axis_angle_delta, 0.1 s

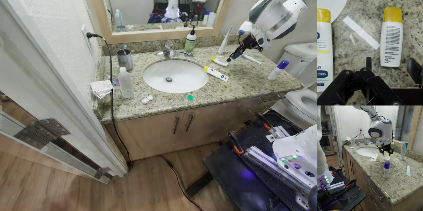R 546 -202 65, 40 16 -90, 39 -92 1, 58. Camera 148 584 495, 53 -34 -78, -51 -86 3

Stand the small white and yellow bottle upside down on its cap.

position: 0.6 -0.9 -0.3; rotation: 0.31 -0.09 -0.95 3.3; gripper: 5.8
